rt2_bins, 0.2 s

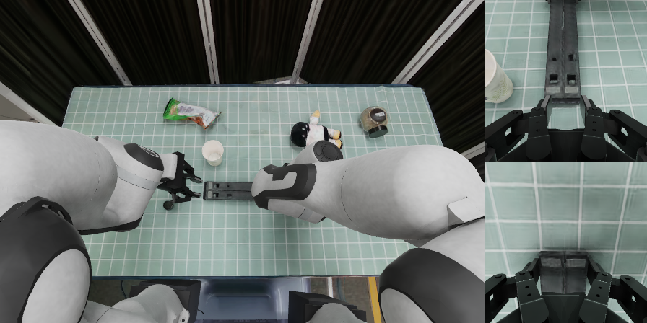R 382 -80 22, -1 17 -99, -100 -8 0, 56. L 355 188 69, 4 -57 -82, -100 -8 0, 36. Camera 142 31 859, 37 3 -93, 10 -100 1

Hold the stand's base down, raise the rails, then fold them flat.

0 128 128 127 128 128 128 208 128 128 128 128 128 128 146
